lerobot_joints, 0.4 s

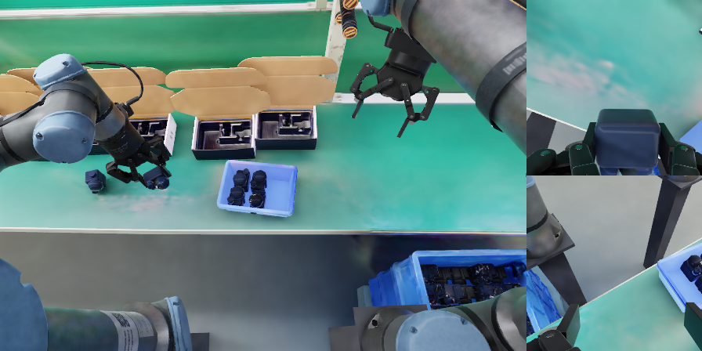R joints -83 -99 -93 -116 118 -150, 388 -268 263, -59 40 -70, 56 83 -1, 87. L joints -75 -88 -124 -71 81 -11, 389 226 113, -18 -21 -96, 45 -89 11, 51. Camera 39 -61 772, 45 3 -89, -4 -100 -6
{"right_j1.pos": -82.9, "right_j2.pos": -99.3, "right_j3.pos": -92.7, "right_j4.pos": -115.7, "right_j5.pos": 117.7, "right_j6.pos": -149.5, "right_grip.pos": 99, "left_j1.pos": -75.2, "left_j2.pos": -88.5, "left_j3.pos": -123.6, "left_j4.pos": -71.3, "left_j5.pos": 81.4, "left_j6.pos": -11.4, "left_grip.pos": 58}

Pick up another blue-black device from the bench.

{"right_j1.pos": -82.9, "right_j2.pos": -99.3, "right_j3.pos": -92.7, "right_j4.pos": -115.7, "right_j5.pos": 117.7, "right_j6.pos": -149.5, "right_grip.pos": 100, "left_j1.pos": -79.5, "left_j2.pos": -89.7, "left_j3.pos": -115.3, "left_j4.pos": -87.0, "left_j5.pos": 69.7, "left_j6.pos": -26.9, "left_grip.pos": 12}
